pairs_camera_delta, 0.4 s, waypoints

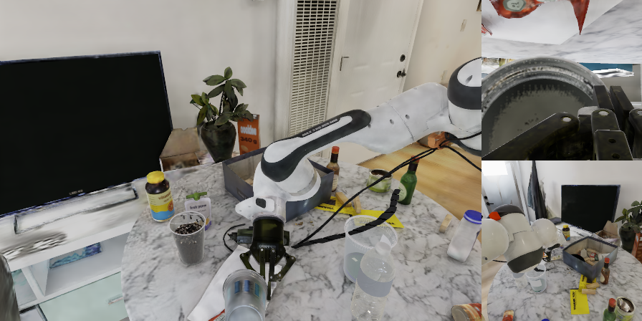R 55 286 593, -9 79 -60, 99 3 -11, 6. Camera 584, -2 -90 -44

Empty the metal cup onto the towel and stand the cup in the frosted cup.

position x=+0 y=+0 z=-1 rotation rx=+0.2 ry=+0.4 rz=+0.0 grip=-6
